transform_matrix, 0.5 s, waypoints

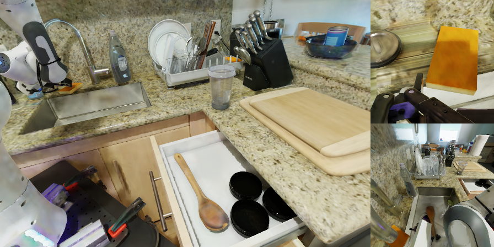R 413 646 203, 62 54 -57, 65 -76 -1, 88. Camera 44 -436 522, 66 51 -55, 57 -82 -7
matrix: 0.438 0.651 0.620 0.413 0.364 -0.759 0.540 0.646 0.822 -0.011 -0.569 0.203; gripper: 0.088

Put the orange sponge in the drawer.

matrix: 0.427 0.664 0.614 0.431 0.381 -0.748 0.544 0.670 0.820 0.001 -0.572 0.170
